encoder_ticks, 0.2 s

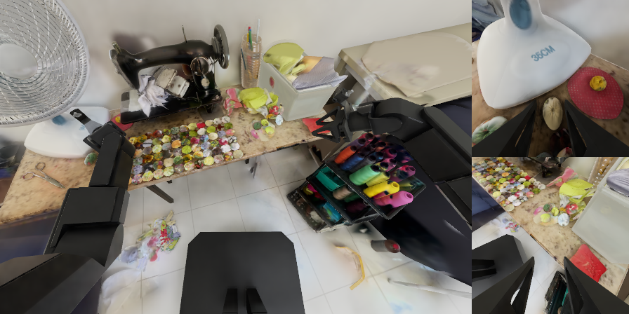R joints -24 46 24 -86 -54 47 48, 555 -241 100, 36 64 -69, 87 -49 0, 48. L joints 18 -22 0 74 17 50 -42, 582 518 20, 45 66 -61, 82 -57 0, 45. Torso joints 66. Base. Camera 217 24 500, 50 0 -87, 0 -100 0
1775,2573,2325,1066,1435,2581,2596,48,2250,1802,2049,2893,2244,2613,1573,45,66,0,0,2048

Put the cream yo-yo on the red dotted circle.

1775,2573,2325,1066,1435,2581,2596,49,2250,1806,2051,2884,2249,2609,1582,46,66,0,0,2048
